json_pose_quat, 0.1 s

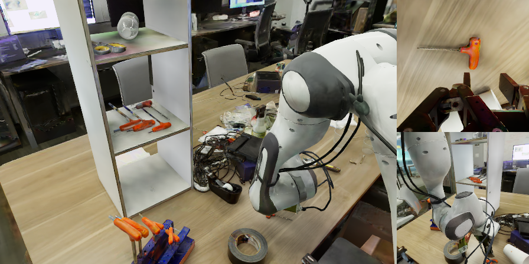R 458 -234 77, 18 -27 -95, 85 53 1, 37. Camera 61 432 836, 65 -54 -53, -63 -77 0
{"arm": {"position": [0.458, -0.234, 0.077], "rotation": [0.144, 0.478, 0.863, -0.076], "gripper": 0.037}}

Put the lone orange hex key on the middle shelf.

{"arm": {"position": [0.452, -0.233, 0.079], "rotation": [0.143, 0.469, 0.868, -0.077], "gripper": 0.038}}
